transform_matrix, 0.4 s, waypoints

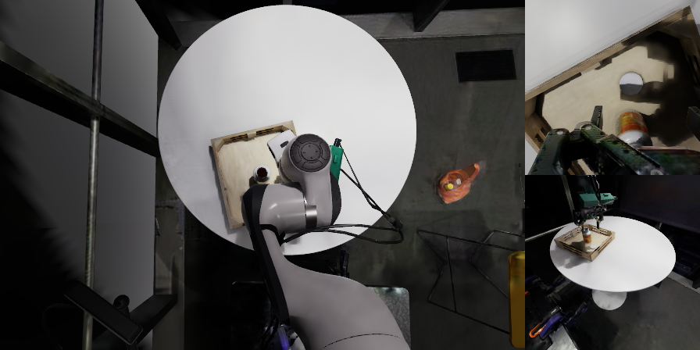R 553 83 124, 0 1 -100, -97 24 1, 87. Camera 453 158 910, 14 0 -99, 1 -100 0
matrix: -0.242 -0.970 -0.004 0.553 -0.970 0.242 0.008 0.083 -0.007 0.006 -1.000 0.124; gripper: 0.087

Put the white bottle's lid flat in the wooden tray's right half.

matrix: -0.241 -0.971 -0.003 0.553 -0.971 0.241 0.002 0.082 -0.001 0.003 -1.000 0.126; gripper: 0.088
